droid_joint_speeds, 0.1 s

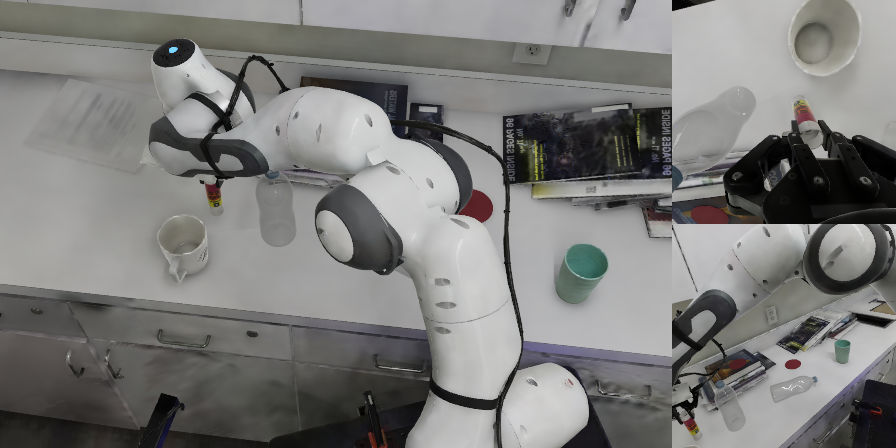R joints 11 38 16 -84 -17 121 66, 665 280 141, 3 -4 -100, 57 82 -2, 30. Camera -272 295 1300, 55 -15 -82, -27 -96 0

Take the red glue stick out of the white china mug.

[0.03, 0.04, -0.04, -0.04, -0.04, 0.10, 0.08, 1.00]
